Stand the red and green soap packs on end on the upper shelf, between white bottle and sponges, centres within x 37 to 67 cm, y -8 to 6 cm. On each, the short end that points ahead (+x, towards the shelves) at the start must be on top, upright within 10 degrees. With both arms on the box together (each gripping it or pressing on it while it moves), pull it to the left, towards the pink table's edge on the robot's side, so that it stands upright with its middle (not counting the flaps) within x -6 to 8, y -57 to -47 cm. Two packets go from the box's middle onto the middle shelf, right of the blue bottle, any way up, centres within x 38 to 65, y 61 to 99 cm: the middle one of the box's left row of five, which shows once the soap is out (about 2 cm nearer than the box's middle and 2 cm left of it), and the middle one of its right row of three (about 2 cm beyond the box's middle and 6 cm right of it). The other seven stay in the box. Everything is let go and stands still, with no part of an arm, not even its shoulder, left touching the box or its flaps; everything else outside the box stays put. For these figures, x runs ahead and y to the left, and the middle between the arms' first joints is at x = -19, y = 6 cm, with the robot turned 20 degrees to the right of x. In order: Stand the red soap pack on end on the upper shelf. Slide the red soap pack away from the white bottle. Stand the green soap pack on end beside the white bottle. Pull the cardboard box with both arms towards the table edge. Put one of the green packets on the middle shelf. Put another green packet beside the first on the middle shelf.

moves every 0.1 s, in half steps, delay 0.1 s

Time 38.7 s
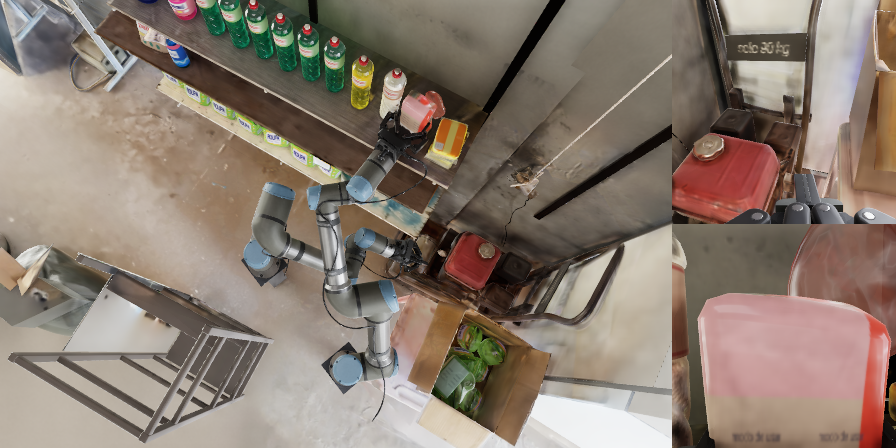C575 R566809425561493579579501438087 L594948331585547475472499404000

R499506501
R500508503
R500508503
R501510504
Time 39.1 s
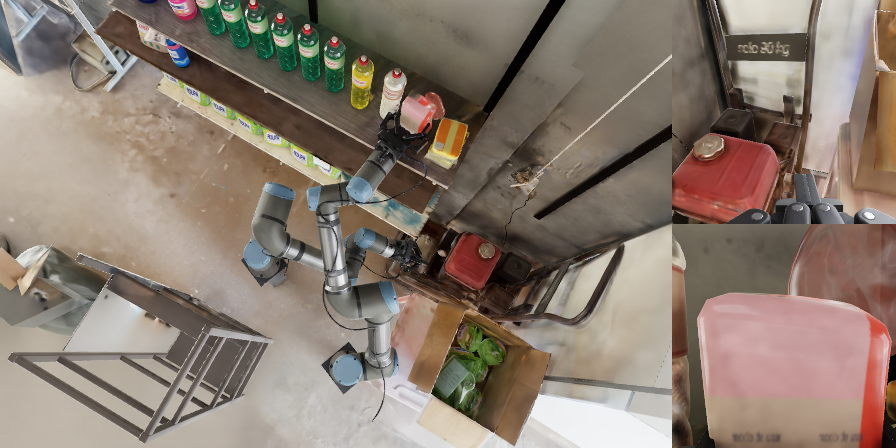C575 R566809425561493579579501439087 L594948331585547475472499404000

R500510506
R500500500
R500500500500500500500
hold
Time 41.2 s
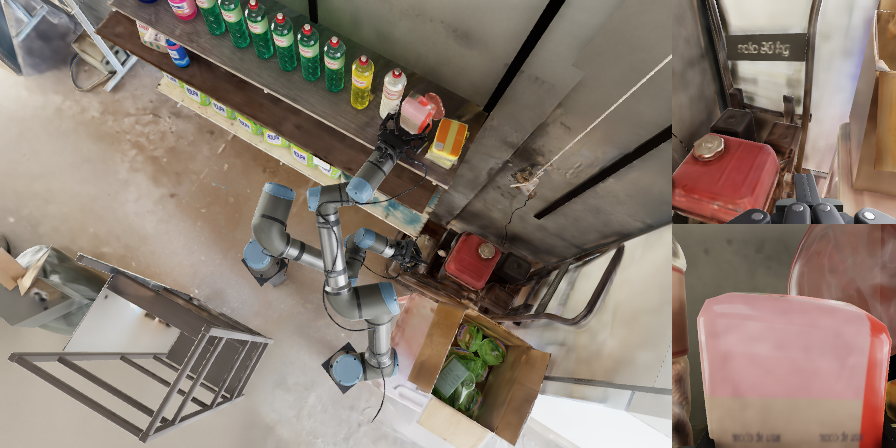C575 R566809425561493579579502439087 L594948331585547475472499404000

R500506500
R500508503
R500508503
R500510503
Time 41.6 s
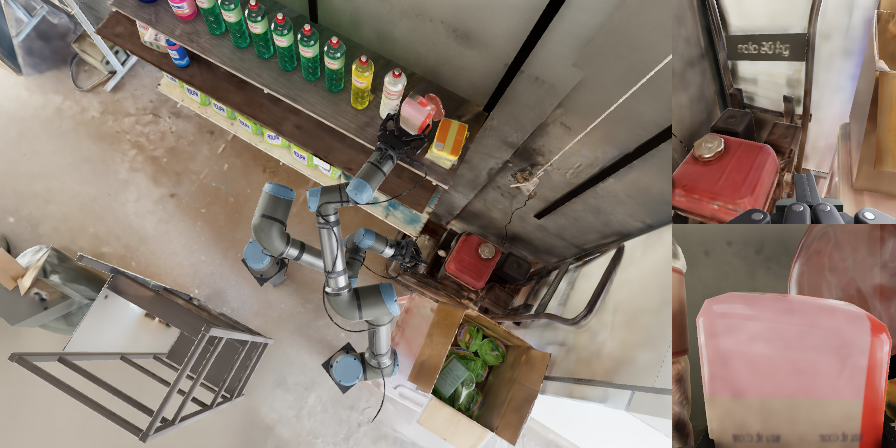C575 R566809424561492579579502439087 L594948331585547475472499404000

R500510503
R501512504
R501512504
R501514504
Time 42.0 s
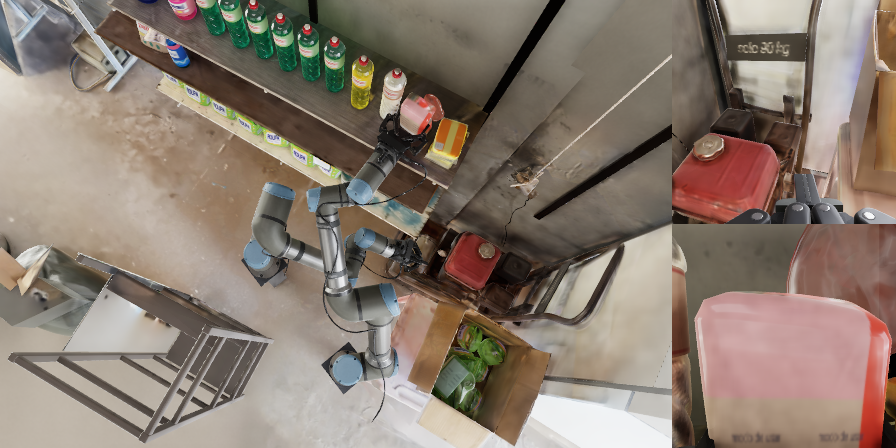C575 R565810424561492579579502439087 L594948331585547475472499404000

R503514506
R503514506
R500500500500500500500
hold
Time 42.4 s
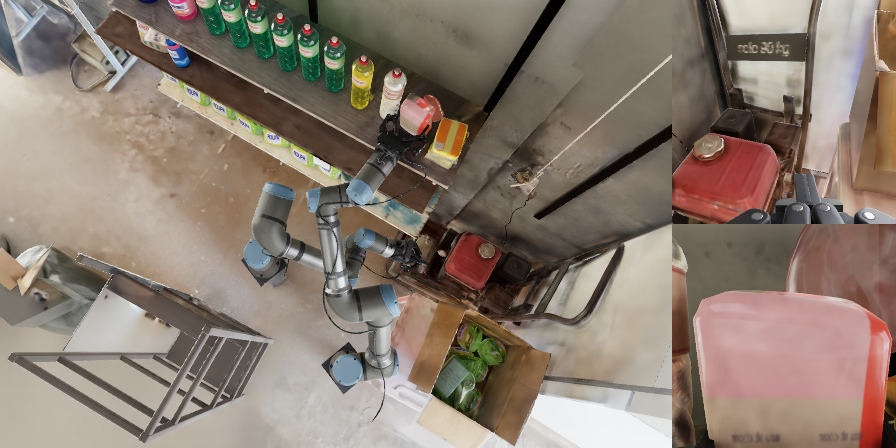C575 R565810424561492579579503439087 L594948331585547475472499404000

R497492503
R497482503
R499482501
R499488496
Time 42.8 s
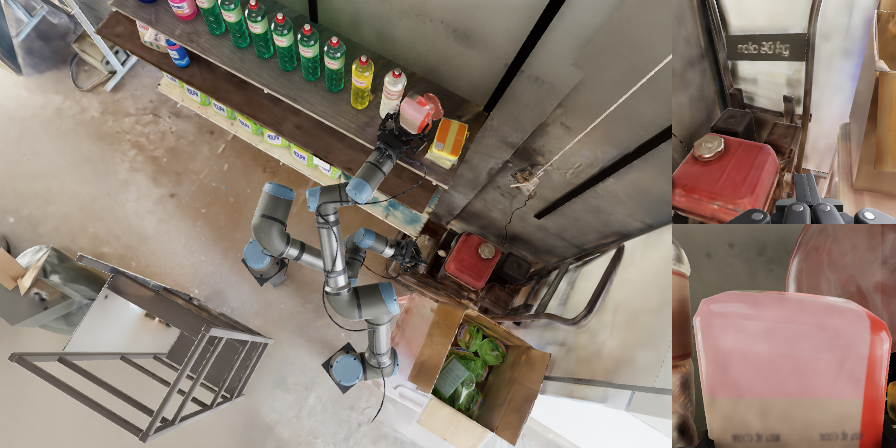C575 R565808424561492579579502439087 L594948331585547475472499404000

R500498497
R500496497
R500492494
R500492494
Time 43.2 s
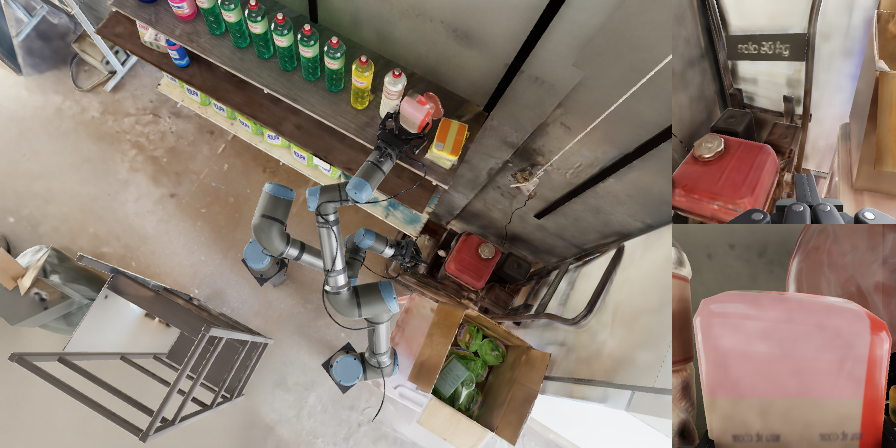C575 R565808424561492579579503439087 L594948331585547475472499404000

hold
R500496497
R500496497
R500498497
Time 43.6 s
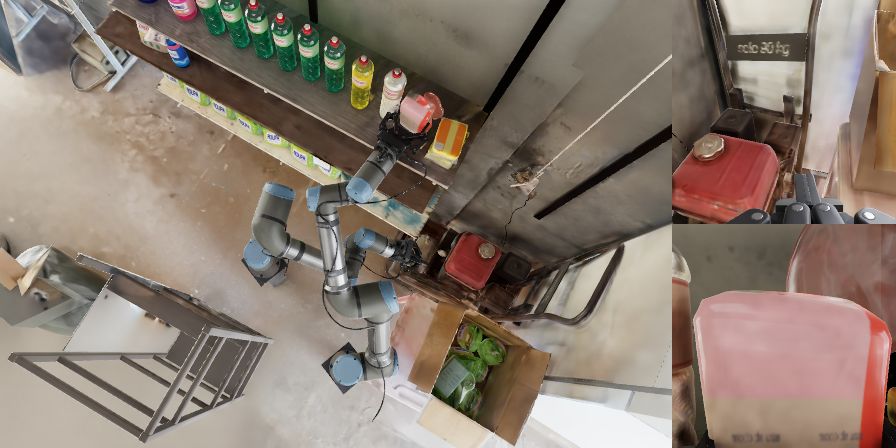C575 R565808424561492579579503439087 L594948331585547475472499404000

R499500499
hold
hold
hold
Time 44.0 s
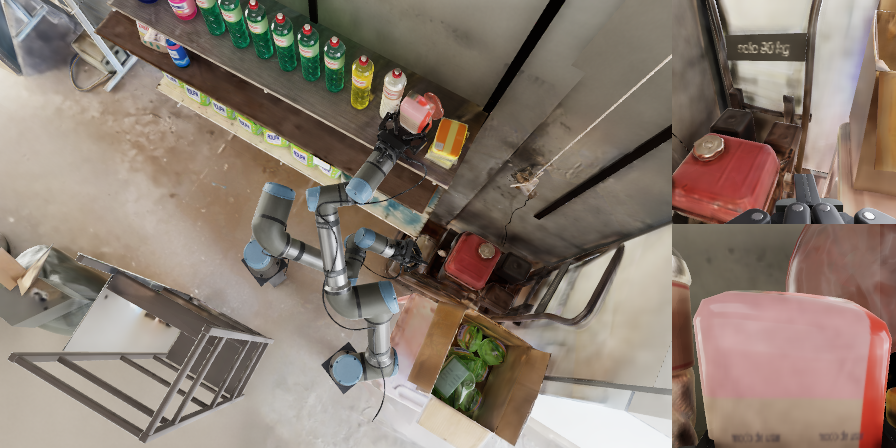C575 R565807424561492579579503439087 L594948331585547475472499404000

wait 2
R500504500
R500504500
R500506500
R500502500
R500504500
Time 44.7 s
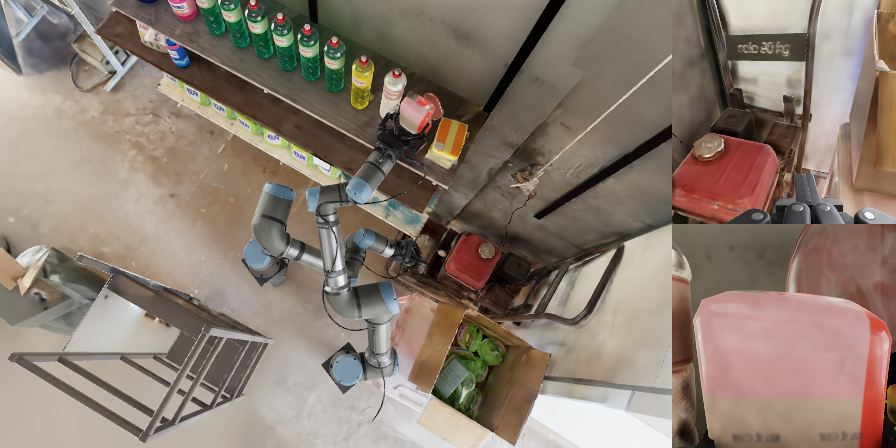C575 R565808424561492579579503439087 L594948331585547475472499404000

R500504500
R500506500
R501504499
R501504499
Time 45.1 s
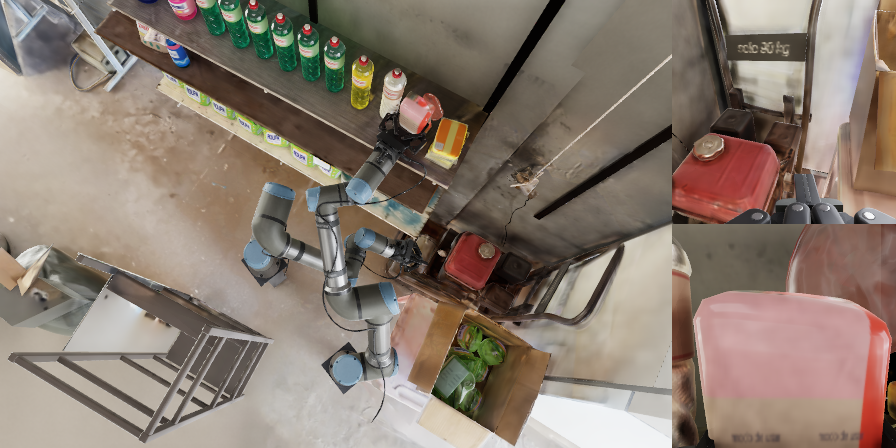C575 R565809424561492579579503439087 L594948331585547475472499404000

R500504500
R500504500
R500504500
R500506500
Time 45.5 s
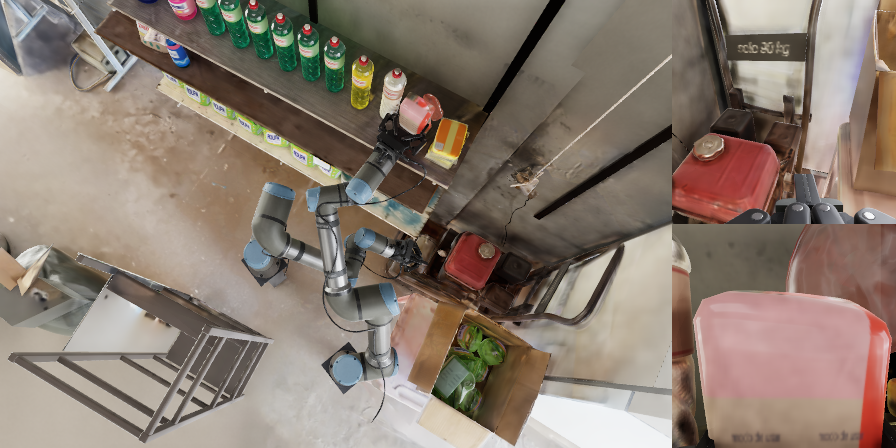C575 R565810424561492579579503439087 L594948331585547475472499404000

R500508500
R500510500
R500500500
R500500500
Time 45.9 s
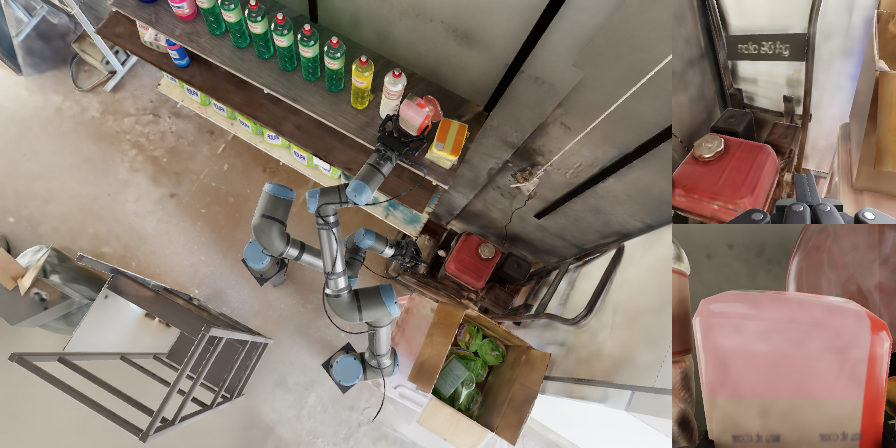C575 R565810423561491579580503439087 L594948331585547475472499404000

hold
R499504501
R500502500
hold
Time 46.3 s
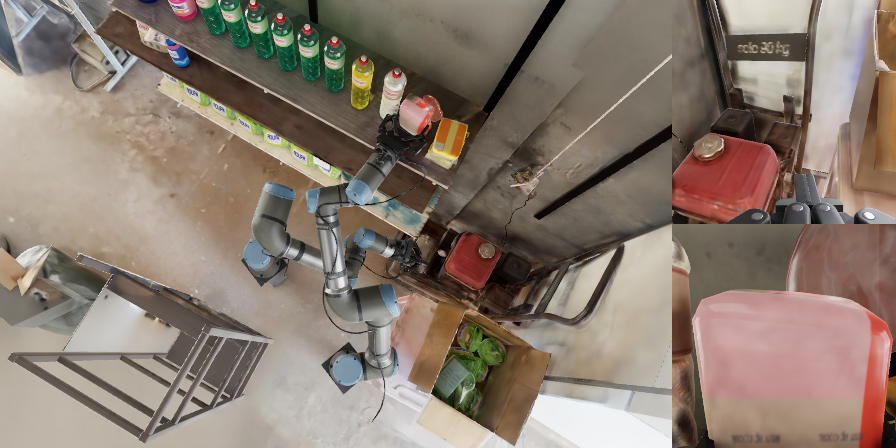C575 R565809424561492579579503439087 L594948331585547475472499404000

R500504500
hold
hold
R500504503500500497500
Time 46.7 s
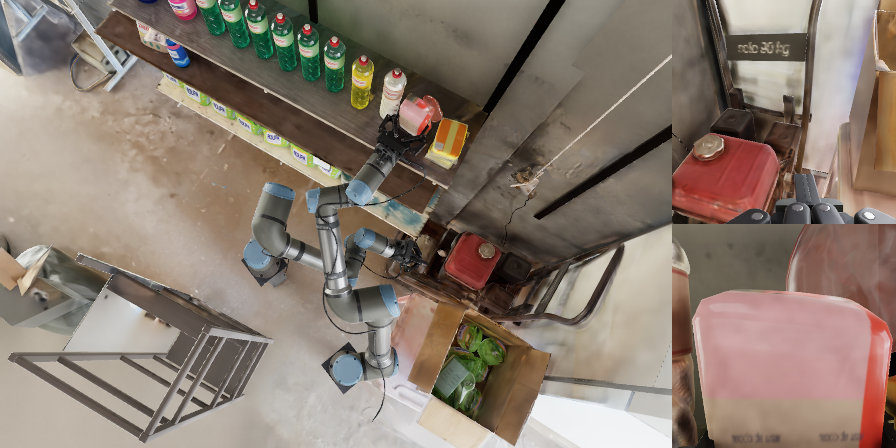C575 R565810423561492579579503439087 L594948331585547475472499404000

R500504503499500496500
hold
R501504501496500496500
R501504501496500496500
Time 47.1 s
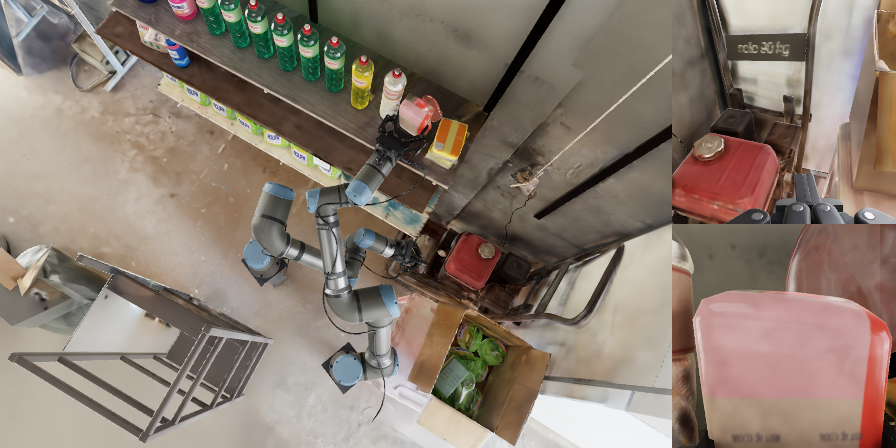C575 R565809423560491579580501440087 L594948331585547475472499404000

R501504501496502496500
R503506503
R503506503
R500506506
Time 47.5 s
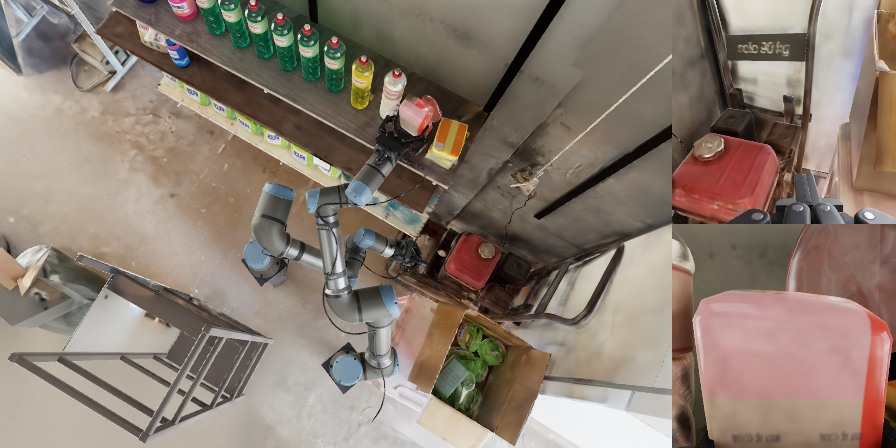C575 R565809423561490579579499439087 L594948331585547475472499404000

R499506504
R499506504
R499506504
R499504504
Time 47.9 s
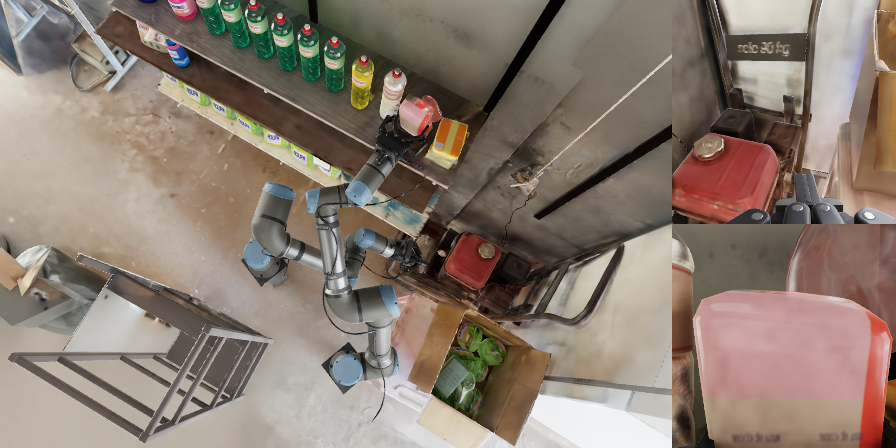C575 R565809423561490579579499439087 L594948331585547475472499404000

R499504504
R499504504
R499506504
R499506504
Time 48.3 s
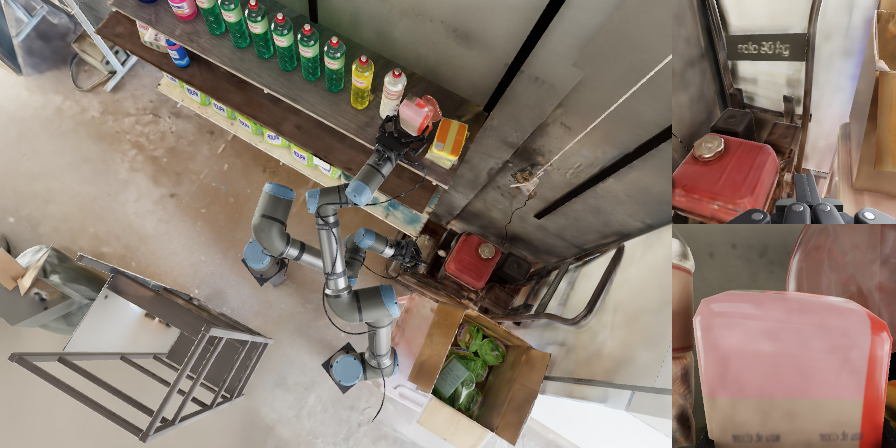C575 R565809423561491579579499439087 L594948331585547475472499404000

R499506504497500497500
R499506504499500496500
R501506504
R501506504501500496500
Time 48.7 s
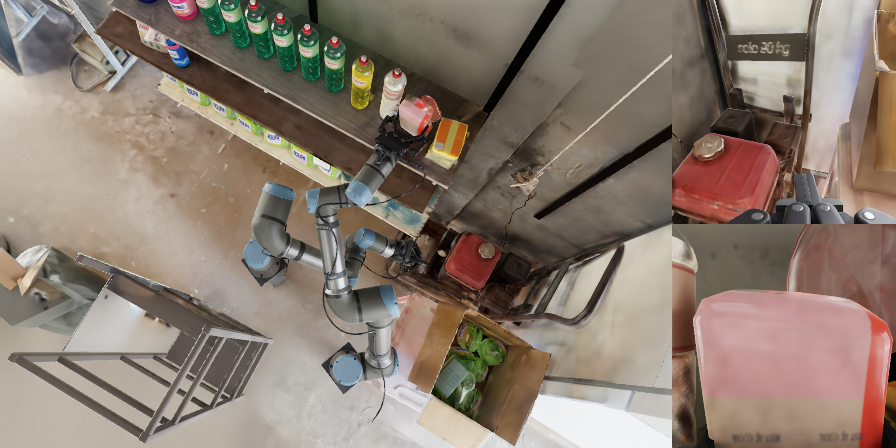C575 R565809423560489579579498439087 L594948331585547475472499404000

R501506504
R503506503500500494500
R503508503500502494500
R503508503500502494500
